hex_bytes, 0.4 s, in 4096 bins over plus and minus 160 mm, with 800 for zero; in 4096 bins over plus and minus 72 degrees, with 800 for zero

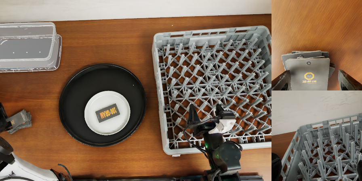R 216 717 226, -10 9 99, 97 24 8, 93. L -527 860 216, -2 100 4, -55 -5 83, 59. Camera 900, -2 93 37, 100 2 0

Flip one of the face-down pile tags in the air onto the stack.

80080080080080080000080C7EE82E80F8007F65FF
